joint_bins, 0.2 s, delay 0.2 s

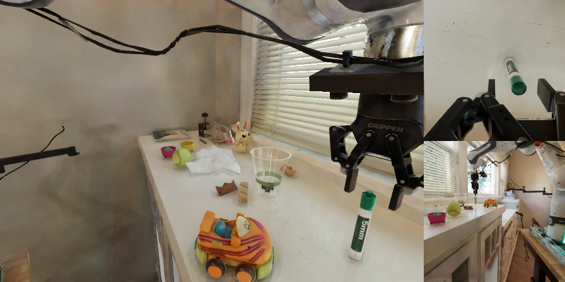R joints -37 26 -1 -80 -1 106 -26, 544 -425 119, -3 0 -100, 18 98 -1, 53. Camera 185 -462 281, 66 70 -28, 73 -69 -1

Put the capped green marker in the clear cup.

130 128 126 128 129 128 128 155
